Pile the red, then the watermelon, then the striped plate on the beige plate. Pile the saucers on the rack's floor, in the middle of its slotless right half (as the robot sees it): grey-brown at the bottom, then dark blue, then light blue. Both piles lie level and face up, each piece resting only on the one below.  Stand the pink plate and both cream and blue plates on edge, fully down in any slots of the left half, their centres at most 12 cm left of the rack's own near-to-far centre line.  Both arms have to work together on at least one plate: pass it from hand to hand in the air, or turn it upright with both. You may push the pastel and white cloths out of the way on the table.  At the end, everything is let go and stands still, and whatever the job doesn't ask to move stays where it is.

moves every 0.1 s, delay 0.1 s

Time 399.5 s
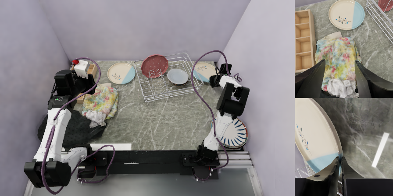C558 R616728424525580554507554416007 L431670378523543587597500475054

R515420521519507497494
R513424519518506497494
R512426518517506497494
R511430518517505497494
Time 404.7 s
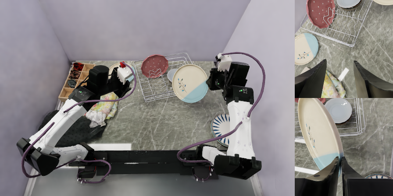C558 R577660375482554582598501521008 L481660369567542561559519422050

R470507487501479492494 L538490493504516506500
R470508487501479492494 L541490492504517506500
R471509487501479492494 L542490490504518506500
R472510488501480492494 L541490490504518506500
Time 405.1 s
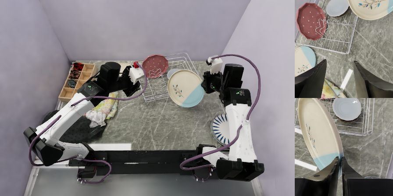C558 R570661372473556579593492537008 L494657368573544552546525415050

R470511488501479493494 L542491489504519506500
R470513489502478493494 L542492488503520506500
R472513489501479494494 L541492488503519506500
R468517489502476493494 L539493488503519505500
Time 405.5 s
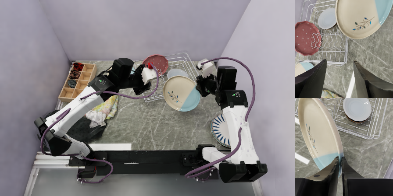C558 R562664369465558573584484552008 L507654366579545541530531410050

R467517490502475493494 L533496487502517505500
R471515492502478495494 L523497489501513504500
R476512495503481497494 L516505493500509503500
R481509497503485498494 L511511497500506502500
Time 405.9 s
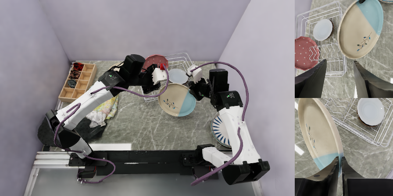C558 R555669366456561566571479567008 L517653364582547532516534407050

R482510498503486499494 L510514500500504502500
R483506499503488500494 L510515500500504501500
R486502501503490501494 L511516501499503501500
R488499502503492502494 L510515501499503500500
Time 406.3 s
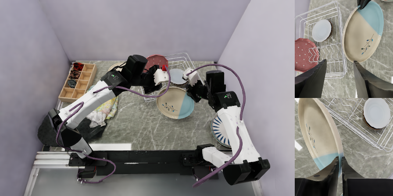C558 R553672365453563562565477573008 L518655365582548530514535407050

R489498502503493502494 L511513501500503500500
R490499502503494502494 L511512501500503500500
R490499502503494502494 L511512501500503500500
R491499501502495502494 L510512501
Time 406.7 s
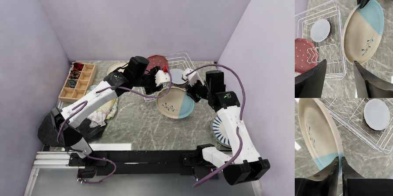C558 R552672365452562561563476574008 L520657366582549530514534407050

R494500500501497502494 L508511500
R496500500 L507508499
L506506498
L506505498
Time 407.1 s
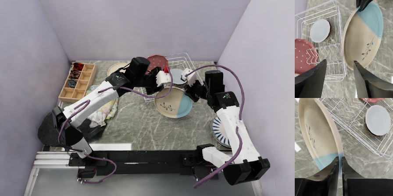C558 R550672365448560561560476576008 L521659367582549530514534407050

L506506498
L505506498
L505506497
L503504497
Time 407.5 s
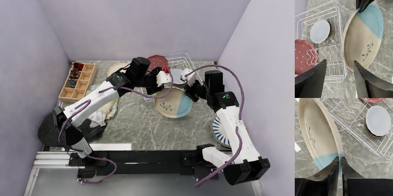C558 R550672365448560560560476576008 L522660367582549530513535407050

L502502498
hold
hold
hold
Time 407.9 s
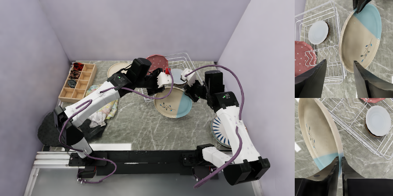C558 R550672365448560560560476576008 L522660366583549528511534407050

hold
L502505502500499498500
L506510505500498495500
L509515507500498495500
L511510508500498495500
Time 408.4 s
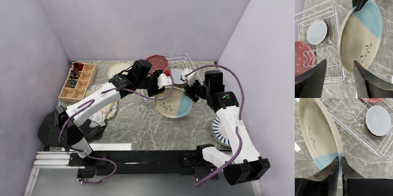C558 R550672365448560560560476576008 L523665366583549528511534407050

L510499508501498495500
L510500508501498496500
L508505506
L507507506
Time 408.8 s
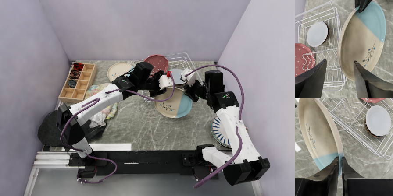C558 R550672365448560560560476576008 L526667369584546529513535407050

L506507505
L505506505499498499491
L505506505499498499491
L504506505499498499493
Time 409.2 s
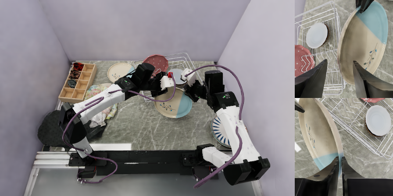C558 R550672365448560561561476576008 L528670370584546529513535407044

L504506505
L503505503498498499491
L502502502499498499492
L500500501499498499494
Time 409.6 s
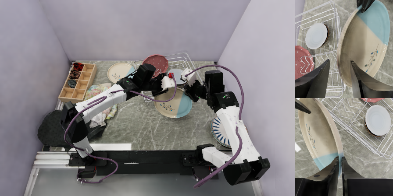C558 R550672365448560561561476576008 L529671371584546529513535407035

hold
hold
hold
L500498501499498499492
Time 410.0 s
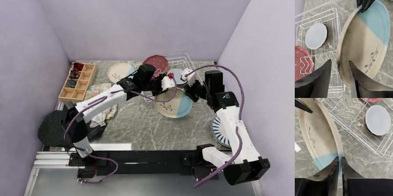C558 R550672365448560561561476576008 L529672371584545529513535407032

L499499501499498500492
L499499501499499500494
L499499502
L499499502
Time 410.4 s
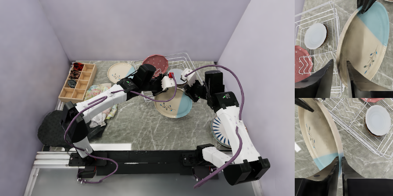C558 R550672365448560561561476576008 L529672370584545529514533407025

L499499502
L499499502501499500490
L499499502501499500490
L499499502501499500493
hold
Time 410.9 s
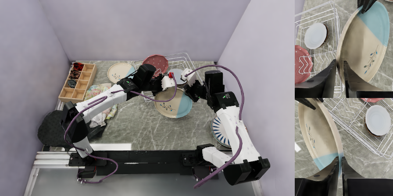C558 R550672365448560561561476576008 L529672371584545529514534407015

hold
hold
L500499500500500500485
L500499500500500500485
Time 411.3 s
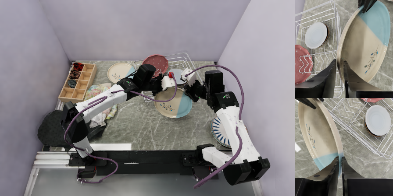C558 R550672365448560561561476576008 L529672371584545530515534407012

L500499500500500500492
L500499500500501500495
L500499500500501500495
L500499500500501500495
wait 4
R501500500500500500534
